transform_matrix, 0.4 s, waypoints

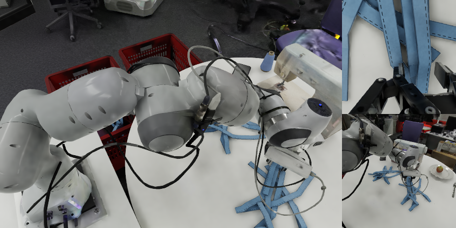R 706 -257 19, 0 1 -100, -44 90 1, 50. Camera 144 -432 843, 31 55 -77, 87 -49 0
matrix: -0.899 -0.437 0.002 0.706 -0.437 0.899 0.010 -0.257 -0.006 0.008 -1.000 0.019; gripper: 0.050

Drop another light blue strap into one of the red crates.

matrix: -0.902 -0.431 -0.003 0.705 -0.431 0.902 0.009 -0.258 -0.001 0.010 -1.000 0.021; gripper: 0.051
